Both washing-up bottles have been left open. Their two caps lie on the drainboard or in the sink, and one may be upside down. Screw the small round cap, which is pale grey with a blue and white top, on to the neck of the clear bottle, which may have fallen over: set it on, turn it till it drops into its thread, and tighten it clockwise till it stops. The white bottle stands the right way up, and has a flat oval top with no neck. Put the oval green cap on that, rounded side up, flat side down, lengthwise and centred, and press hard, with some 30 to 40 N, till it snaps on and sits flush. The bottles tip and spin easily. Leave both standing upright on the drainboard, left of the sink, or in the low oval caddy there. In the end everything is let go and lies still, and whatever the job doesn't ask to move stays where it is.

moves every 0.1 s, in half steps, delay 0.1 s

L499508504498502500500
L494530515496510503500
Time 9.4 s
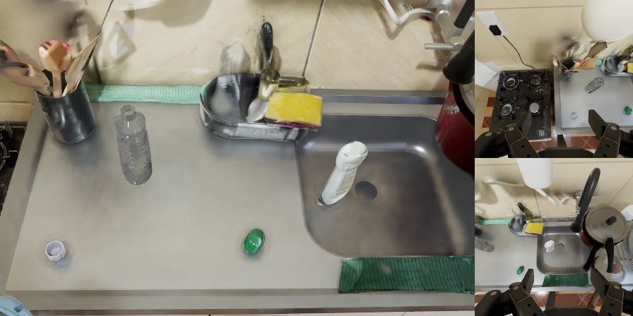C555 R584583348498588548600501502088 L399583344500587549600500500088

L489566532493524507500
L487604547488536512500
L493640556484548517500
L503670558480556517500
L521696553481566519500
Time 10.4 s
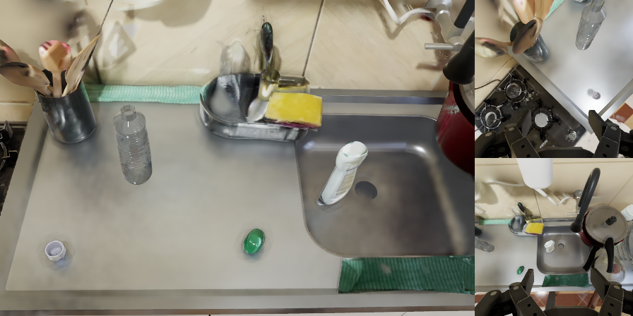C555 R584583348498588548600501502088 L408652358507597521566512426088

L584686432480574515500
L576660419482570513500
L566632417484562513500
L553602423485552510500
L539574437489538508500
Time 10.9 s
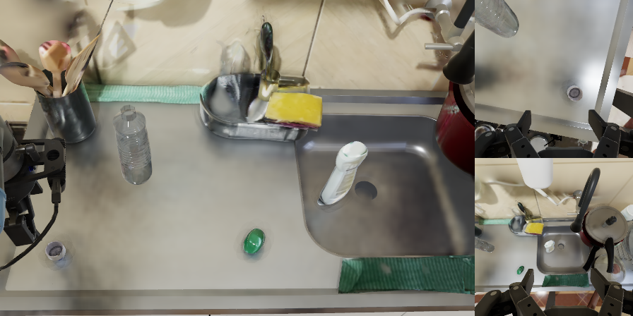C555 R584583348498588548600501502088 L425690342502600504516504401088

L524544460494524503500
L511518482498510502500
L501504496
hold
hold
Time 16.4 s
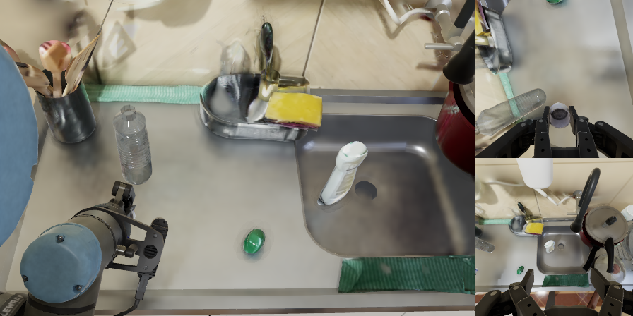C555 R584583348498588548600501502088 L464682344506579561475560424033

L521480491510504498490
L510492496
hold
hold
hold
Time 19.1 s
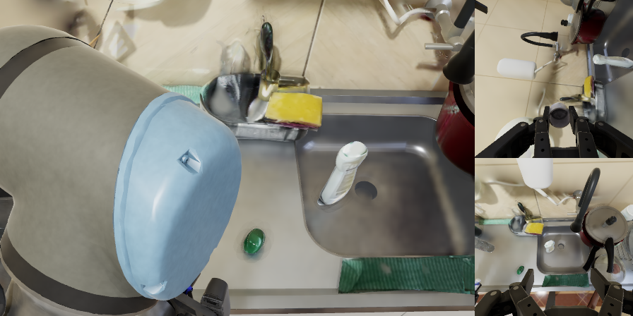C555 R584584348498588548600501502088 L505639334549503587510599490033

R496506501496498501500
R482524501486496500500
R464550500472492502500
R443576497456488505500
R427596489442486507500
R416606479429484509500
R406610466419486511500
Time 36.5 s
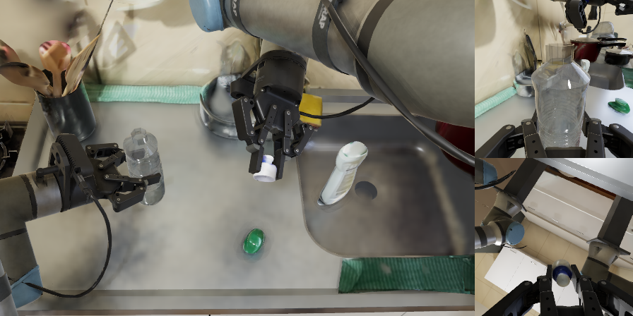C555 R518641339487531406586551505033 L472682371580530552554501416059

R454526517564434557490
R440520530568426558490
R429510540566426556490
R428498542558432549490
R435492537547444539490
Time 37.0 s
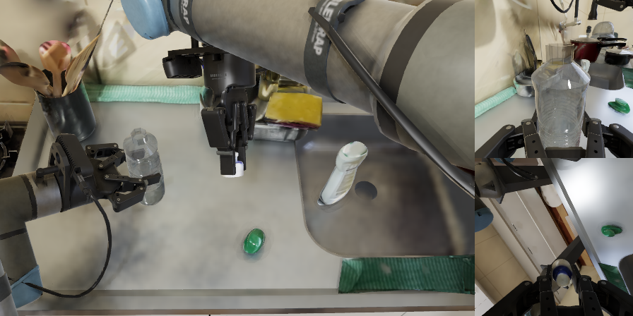C555 R506645344509572431540560569033 L472682371580530552554501416059

R455490523532464525490
R477492510514484512490
R496496503
hold
hold
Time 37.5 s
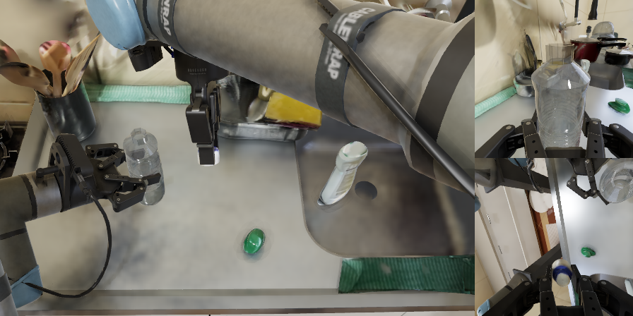C555 R498644348510585448515551585033 L472682371580530552554501416059

hold
R493504507505494503490
R475516522514480510490
R448530545527460520490
R423536563541442528490
R404534574547432531490
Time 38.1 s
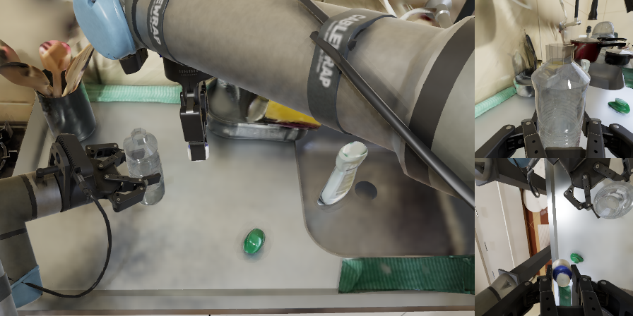C555 R494646352510589455503545589033 L472682371580530552554501416059

R395522575549430529490
R395508567547436525490
R411502551540448520490
R440498532526466512490
R474496514513484504490
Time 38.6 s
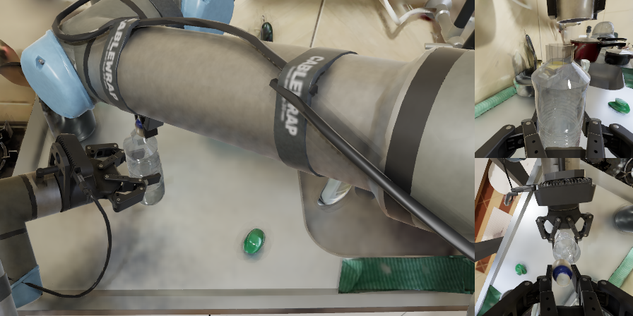C555 R471651368501600496449504586033 L472682371580530552554501416059

R494496503
hold
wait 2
R498508500
R498516500
R498522500
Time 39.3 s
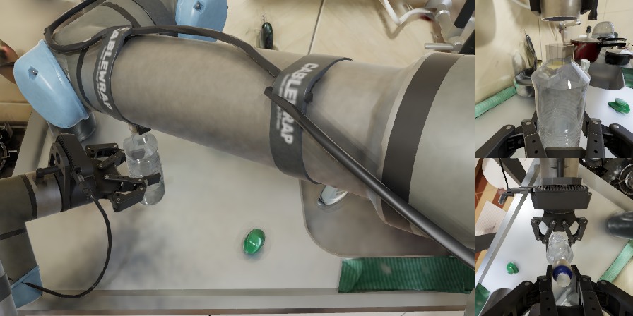C555 R469651369501600500445500584033 L472682371580530552554501416059

R500518498
R500516500
R500514500
R500518500
R502516500
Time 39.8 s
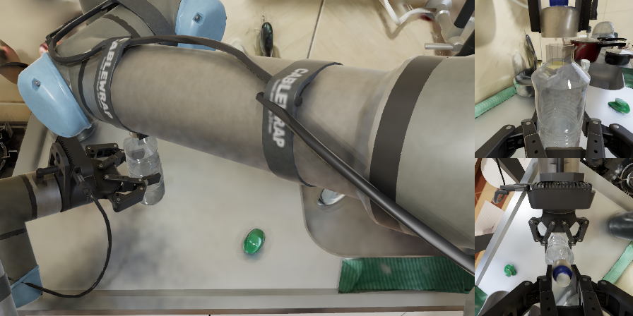C555 R468654369500600500445500584033 L472682371580530552554501416059

R502514500
R502512500 L500502500
R500512500 L500504500
R500512500 L500506500
R500512500 L500506500
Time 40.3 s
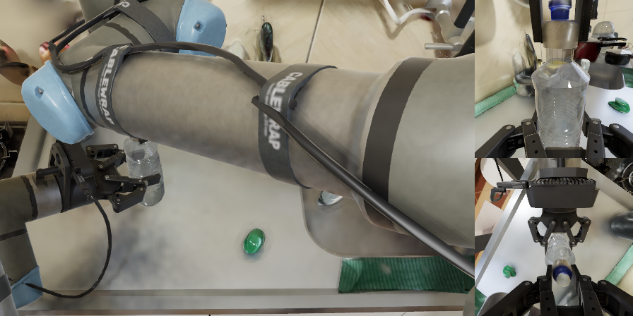C555 R469657369500600500445500584033 L472683371580531552554501416059

R500512500 L500504500
R500510500 L500504500
R500510500
R500508500 L500504502
R500510500
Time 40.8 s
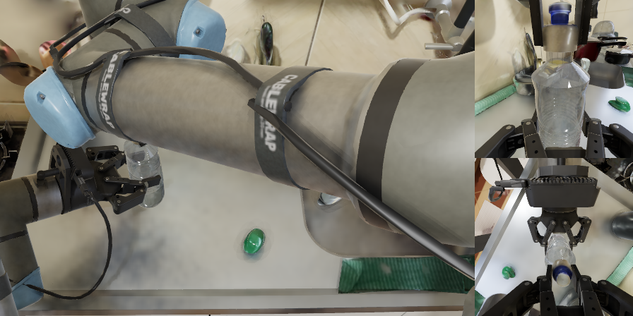C555 R469658369501600500445500583033 L472684371580531552554501416059

R500508500 L500504502
R500510500
R500508500 L502504500
R500508500
R502506500
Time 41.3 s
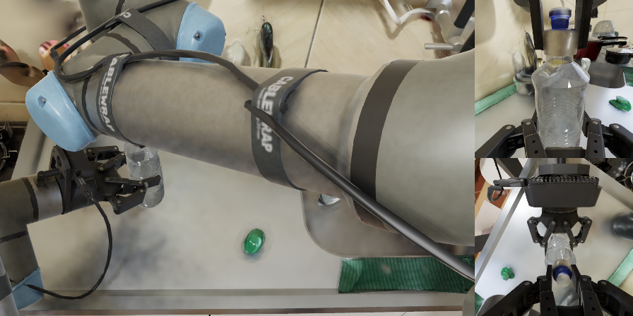C555 R468660369500600500445500583033 L472685371580530552554501416059

R500508500 L500502500
R500508500
R500508500
R500506500
R500506500
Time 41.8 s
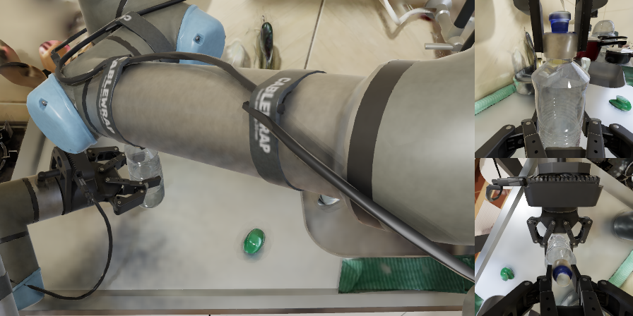C555 R468661369501600500445500583033 L472685371580531552554501416059

R500506500
R500504500
R502504500
R502504500
R502504500
R502504500
R502504500
R502504500
R502504500
R502504500
R502504500
R502504500
R502504498500544500490
R502504498500586500490
R502504498500620500490
R502504498498618500490
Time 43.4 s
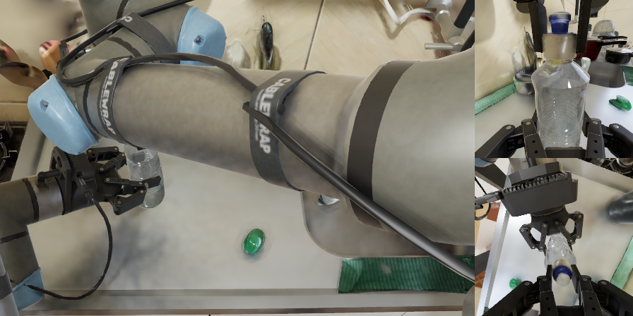C555 R468661369500600500466500594033 L472685371580531552554501416059

R502504498498576500490
R502504500500532500490
hold
hold
hold
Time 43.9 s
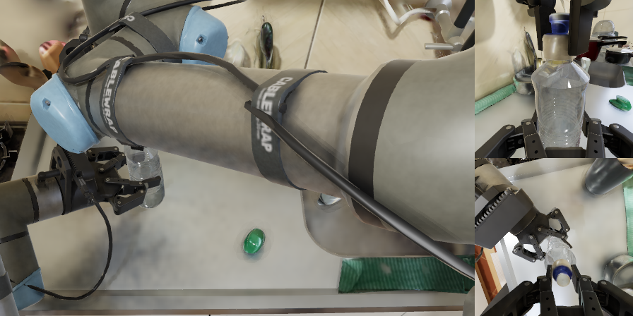C555 R468661369500600500517500599033 L472685371580530552554501416059

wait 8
R502504500
R502506500
R502508500
R502510500
R502510498498542498490
R502508498498584498490
R502508498498614498490
R502508498500614498490
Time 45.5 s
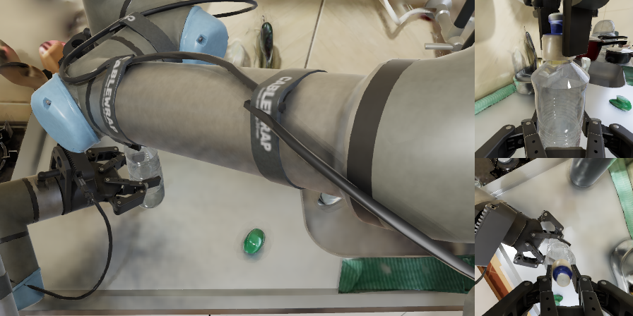C555 R468661369500600500539500592033 L472685371580531552554501416059

R502506498500614500490
R500504498500616500490
R500502498500614500490
R500500500500614500490
R500500500500614500490
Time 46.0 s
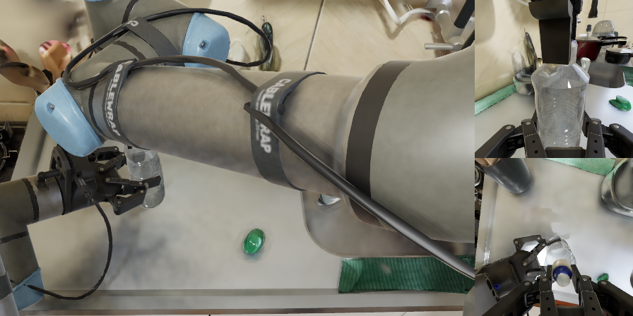C555 R468663369500600500598500518033 L472685371580530552554501416059

R500500500500614500490
R500498500500572500490
R500498500500530500490
hold
hold
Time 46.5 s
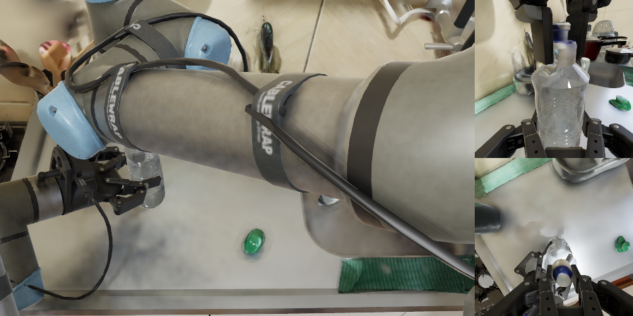C555 R468663369500600500592500461033 L472685371580530552554501416060

R500498500500546500490
R500498500500592500490
R500498500500582500490
R500498500500536500490
hold
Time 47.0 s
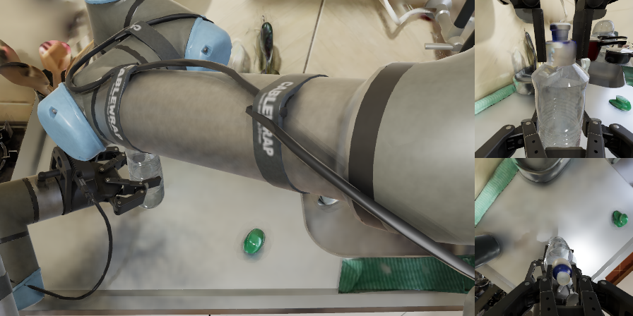C555 R468663369500600500569500428033 L472685371580530552554501416060

hold
R500500500500500500540 L500502500500498500528
R500500500500500500540 L500502500500498500528
R500500500500500500540 L500502500500500500529
R500500500500500500540 L502500500500502500521
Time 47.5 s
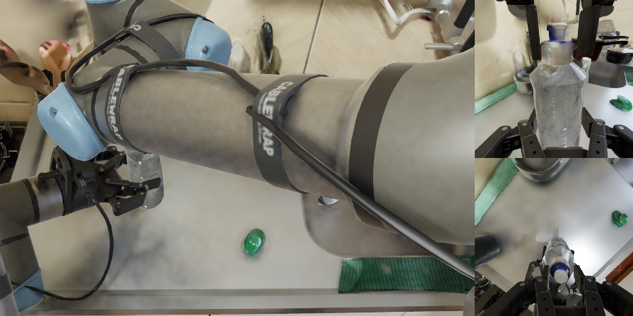C555 R468663369500600500569500428042 L472685371579531552555501416066

R500500500500500500532 L502498500502500500508
R500500500500500500520
R500500500500500500507
hold
hold
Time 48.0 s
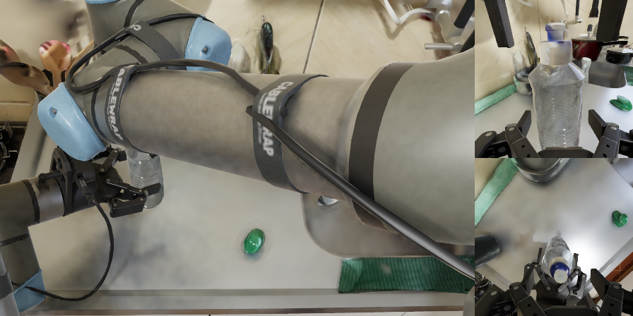C555 R468663369500600500569500428087 L472685371580530552555502416087

hold
hold
hold
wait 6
R514482510506502501500
R551442530522508500500
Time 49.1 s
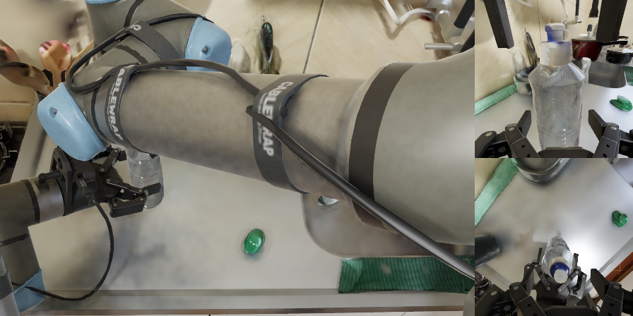C555 R468662369500600500569500428087 L472685371580530553555502416087

R600390553540516500500
R631358562552522498500
R634362554550522498500
R599402535536518500500
R551454516518508501500
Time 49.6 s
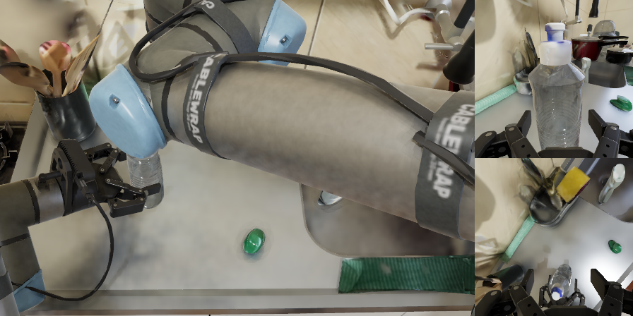C555 R491638379503595531560523423087 L472685371580530553555502416087

R513488504
hold
hold
hold
R499516494499498496500
R497554478499494492500
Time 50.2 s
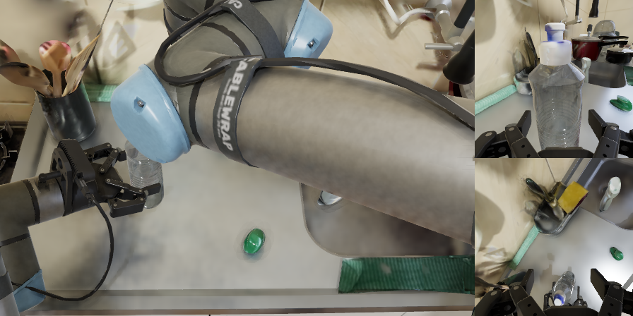C555 R494634381503593536558527423087 L472685371580530553555502416087

R497608454500486486500
R503656429499480480500
R517682406500472474500
R537692391502470471500
R562684383503466469500
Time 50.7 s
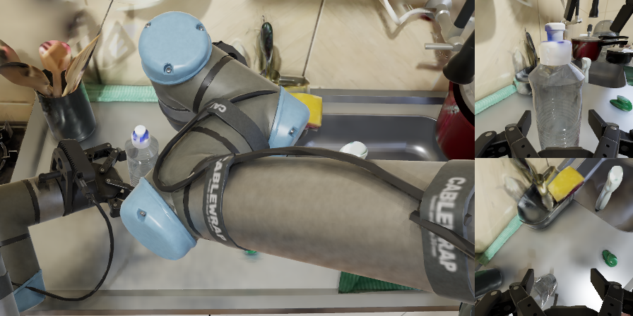C555 R495658370510593536569520430087 L472685371580530553555502416087

R583662388504468471500
R595632398504468471500
R594598416504472475500
R581566436503478479500
R555538463502486488500
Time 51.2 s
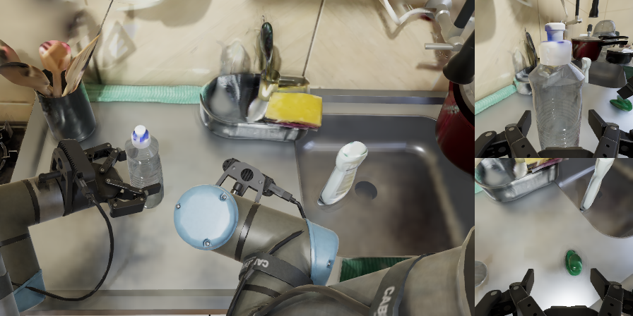C555 R514693344521588543587503452087 L472685371580530553555502416087

R526516484501494496500
R508504497
hold
hold
hold
